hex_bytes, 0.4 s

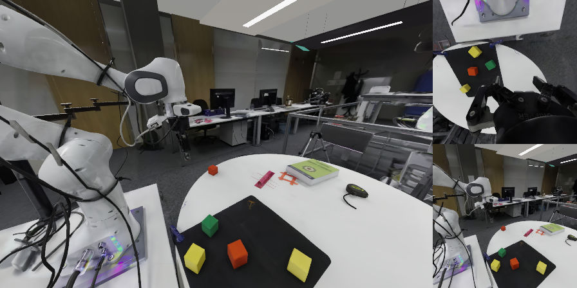R -133 249 505, 7 100 0, -38 3 93, 87. Camera 540, -1 37 93, 100 3 0

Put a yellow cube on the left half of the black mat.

8A15D19E67E281963B000
